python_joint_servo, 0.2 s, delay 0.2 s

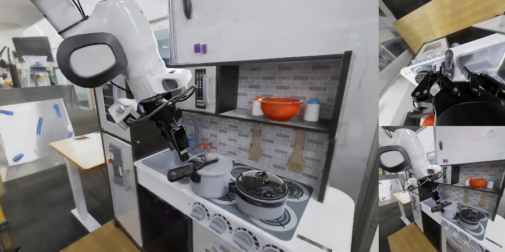R joints 27 10 -41 -143 23 169 -11, 527 -166 209, 33 -10 -94, 39 92 4, 66. Camera 196 -467 405, 75 60 -27, 62 -78 -2
arm.servo_j([0.473, 0.169, -0.720, -2.500, 0.405, 2.953, -0.189])
arm.gripper.move(0.066)

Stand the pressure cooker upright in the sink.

arm.servo_j([0.129, 0.392, -0.319, -2.403, 0.726, 3.090, -0.471])
arm.gripper.move(0.062)
